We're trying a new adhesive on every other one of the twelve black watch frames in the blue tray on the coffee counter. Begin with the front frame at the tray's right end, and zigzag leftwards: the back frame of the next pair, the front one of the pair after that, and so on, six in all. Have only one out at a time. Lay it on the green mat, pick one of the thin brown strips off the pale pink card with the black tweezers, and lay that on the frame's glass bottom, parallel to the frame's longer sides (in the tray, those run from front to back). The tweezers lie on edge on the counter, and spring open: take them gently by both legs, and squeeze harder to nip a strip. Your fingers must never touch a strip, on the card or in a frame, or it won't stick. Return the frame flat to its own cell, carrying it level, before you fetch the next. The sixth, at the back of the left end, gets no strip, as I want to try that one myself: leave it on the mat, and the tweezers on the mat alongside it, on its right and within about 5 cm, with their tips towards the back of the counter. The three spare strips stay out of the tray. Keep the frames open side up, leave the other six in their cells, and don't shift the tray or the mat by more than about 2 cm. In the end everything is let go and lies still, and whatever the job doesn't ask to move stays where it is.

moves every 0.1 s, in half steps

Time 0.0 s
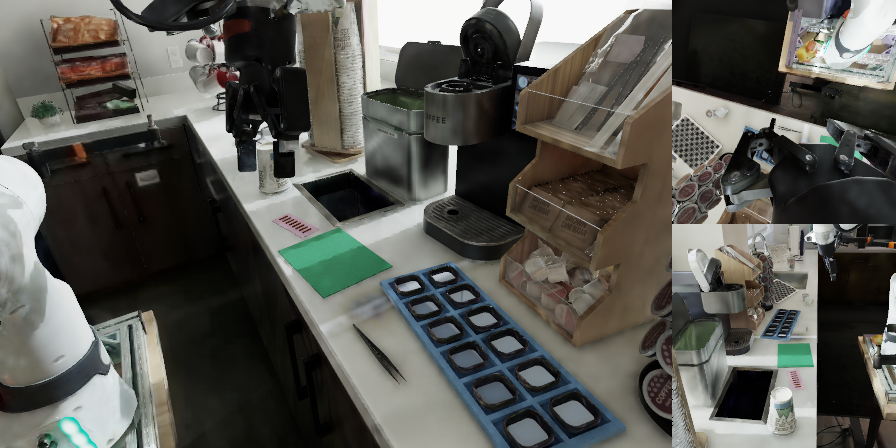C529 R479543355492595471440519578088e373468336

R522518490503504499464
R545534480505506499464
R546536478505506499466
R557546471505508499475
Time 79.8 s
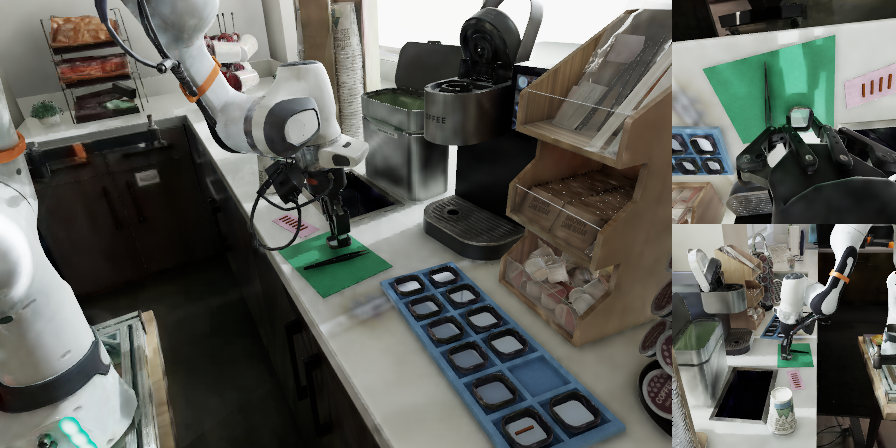C529 R494611434511599504470500595041e426470369

R498496499501500498511
R498494499501500498511
R498492499501500498506
R498478499
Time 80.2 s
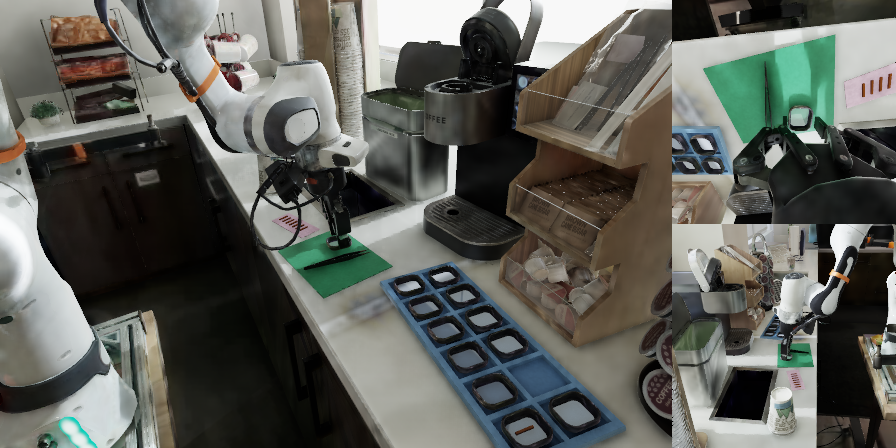C529 R495610434511599504470500595052e426470368

R498464499
R496456495500500500476
R494454494501500498476
R488462477503498495478
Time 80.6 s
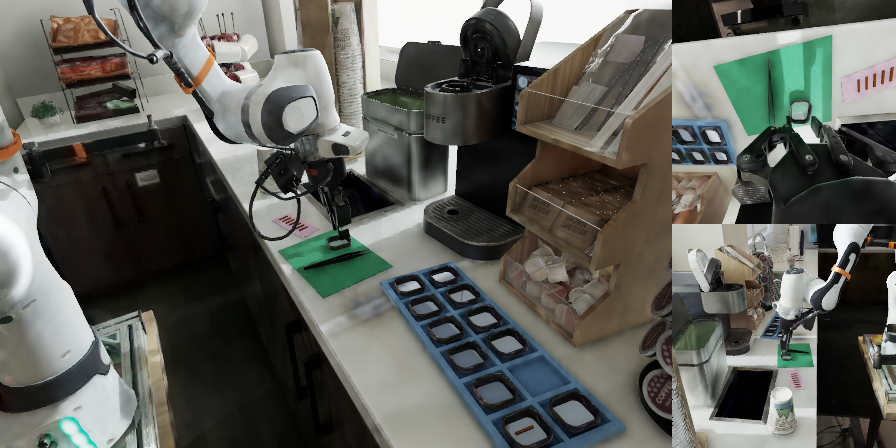C529 R496605433513599503470501595036e422468366

R482472459506498490487
R475488441508498486500
R477498433509498482500
R481504435509498482500
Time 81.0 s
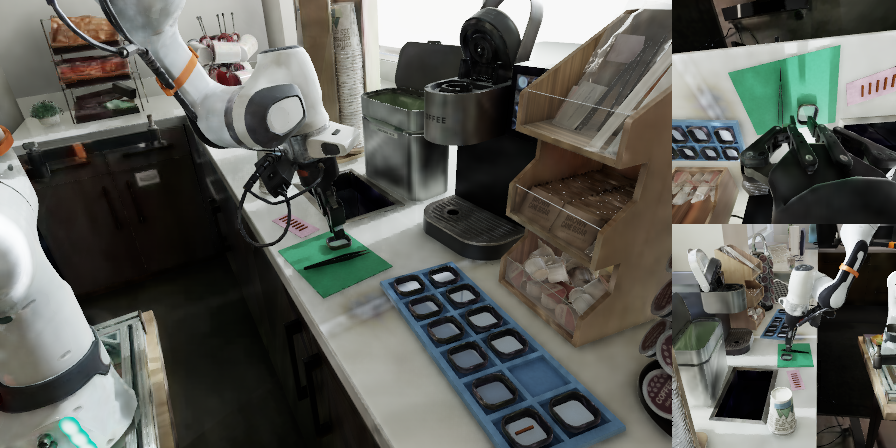C529 R494604427518598505469501595027e417466363

R484504449508498486500
R488506462507498488500
R491508472507498488500
R494510475506500490500
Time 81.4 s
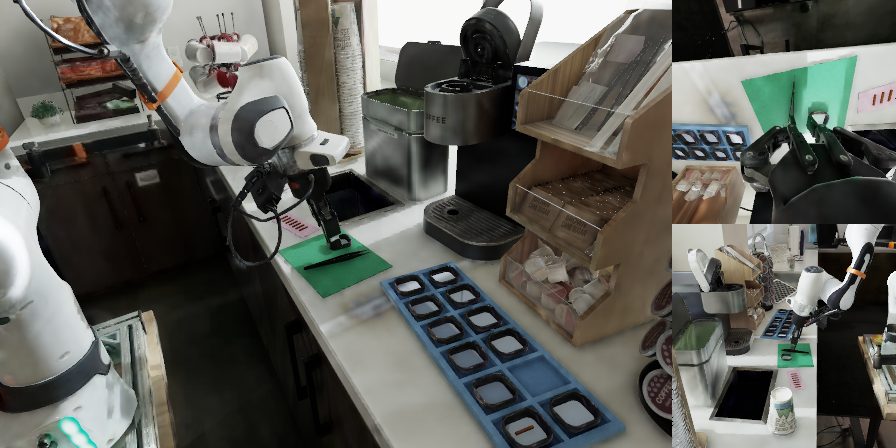C529 R492605421523597506469502595027e415465360

R494510478508500491500
R495510481507500492500
R497506486508500495500
R496508491508500495500
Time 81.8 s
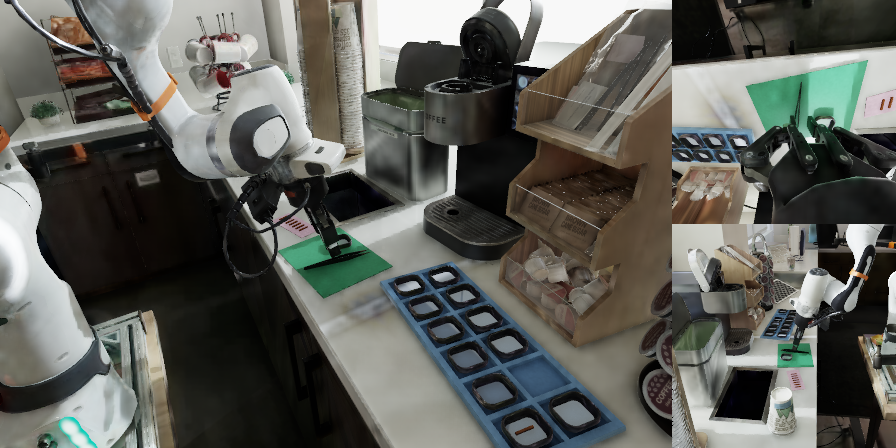C529 R492607418526596507469502595027e415465360

R497510493508500495500
R498510496507500497500
R498508496507500497500
R499506502505498499500
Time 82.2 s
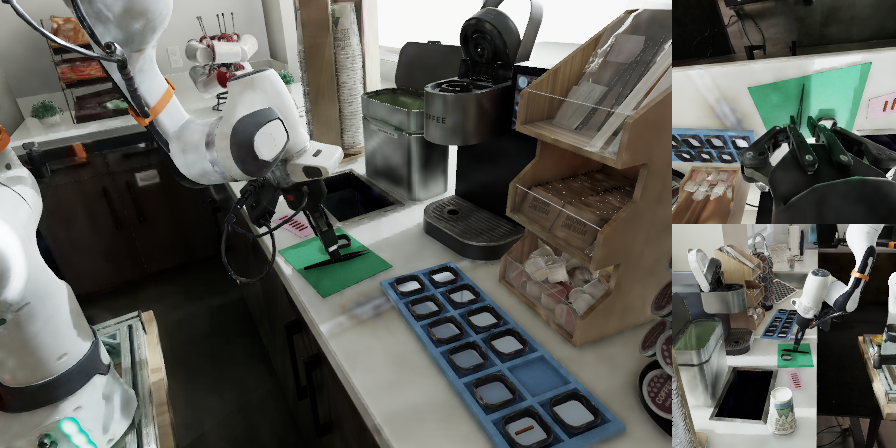C529 R491607417527596507469502595027e415465359

R499506502505498499500
R499504502505498499500
R499504502505498499500
R499506502
